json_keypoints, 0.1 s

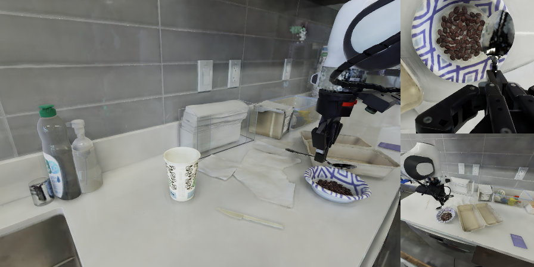R 406 -58 102, 0 2 -100, -3 100 2, 7. Camera 230 488 345, 72 -59 -36, -63 -78 2
{"arm": {"points": [405.5, -61.3, 221.7, 406.5, -72.1, 101.4, 405.6, -44.9, 102.1]}}

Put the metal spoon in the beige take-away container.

{"arm": {"points": [401.3, -105.5, 227.5, 402.7, -114.8, 107.4, 399.7, -95.0, 107.5]}}
